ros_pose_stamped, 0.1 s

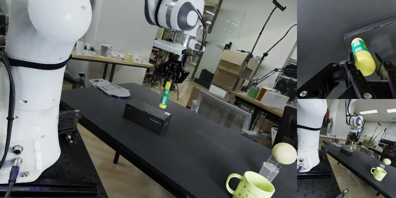R 508 144 220, 0 -2 -100, -20 98 -2, 32. Camera -47 -442 430, 59 73 -34, 81 -52 27
pose: {position: {x: 0.5081, y: 0.1442, z: 0.2201}, orientation: {x: 0.101, y: -0.995, z: 0.011, w: 0.000}}
gripper: {position: 0.0316}

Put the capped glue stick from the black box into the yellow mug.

pose: {position: {x: 0.5058, y: 0.1114, z: 0.2279}, orientation: {x: 0.110, y: -0.994, z: 0.000, w: 0.000}}
gripper: {position: 0.0000}
